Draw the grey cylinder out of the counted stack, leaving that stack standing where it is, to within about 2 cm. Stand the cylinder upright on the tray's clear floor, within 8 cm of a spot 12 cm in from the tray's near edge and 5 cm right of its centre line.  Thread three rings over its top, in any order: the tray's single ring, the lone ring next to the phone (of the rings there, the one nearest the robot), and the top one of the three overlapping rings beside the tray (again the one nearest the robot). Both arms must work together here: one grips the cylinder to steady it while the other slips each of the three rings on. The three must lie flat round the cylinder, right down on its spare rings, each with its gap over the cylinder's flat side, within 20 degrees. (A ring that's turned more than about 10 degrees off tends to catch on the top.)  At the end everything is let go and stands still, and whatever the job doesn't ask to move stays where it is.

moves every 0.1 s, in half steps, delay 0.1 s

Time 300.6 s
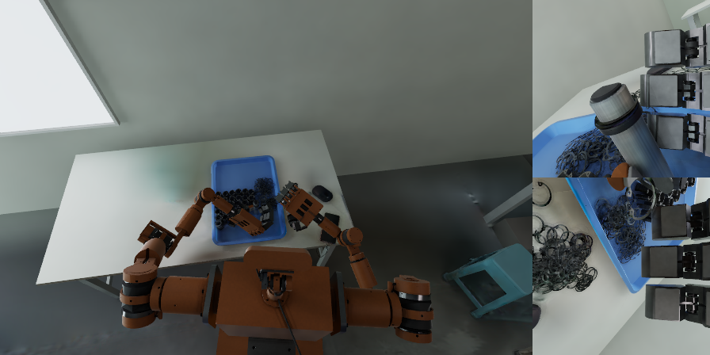C555 R524800415500592539502539408032e614801304 L486830429523510597596480479026e396778355

R479490515498496499500
R477488514496496499500
R477488516496496499500
R478488519496496499500
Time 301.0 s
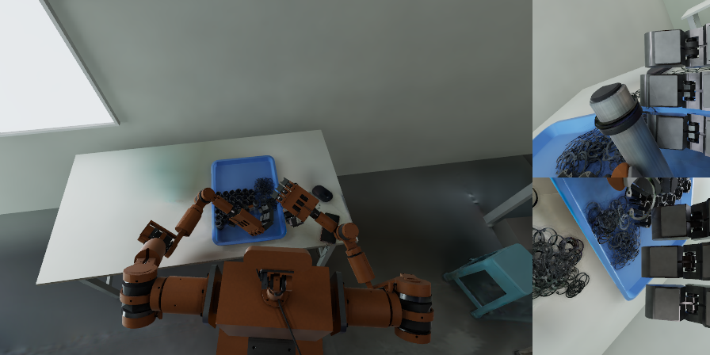C555 R519798418499593536506536407032e613799310 L486830429523510597596480479026e396778355

R477490516496496499500
R477488516498496499500e482492528
R477490514496496499500
R478490512496496499500
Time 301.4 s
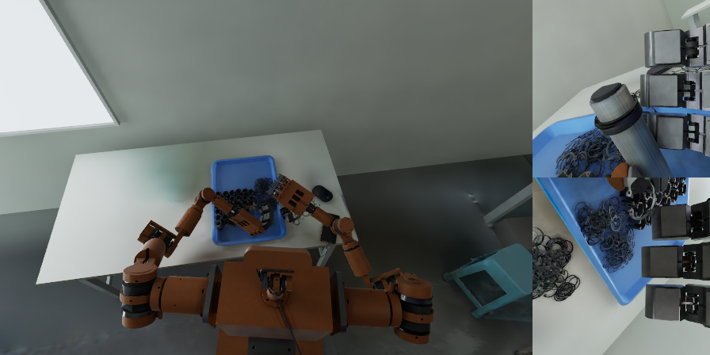C555 R514797421498594533509533406032e610798317 L486830429523510597596480479026e396778355

R479490515498496499500
R475492514496496499500
R473492513496496499500
R475490514498496499500
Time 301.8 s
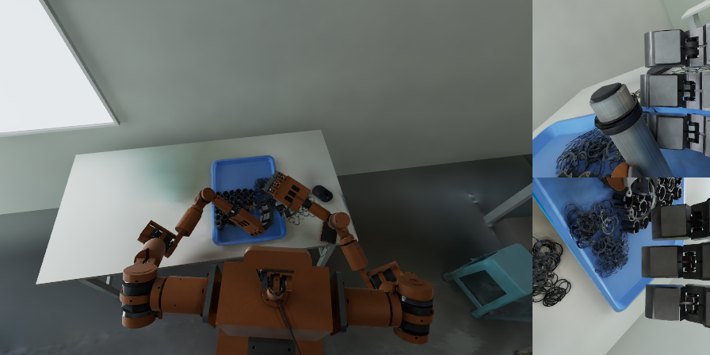C555 R510795424498595530511530405032e608795323 L486830429523510597596480479026e396778355

R475490514496496499500
R475492514496494499500
R475492516
R477492514498496499500
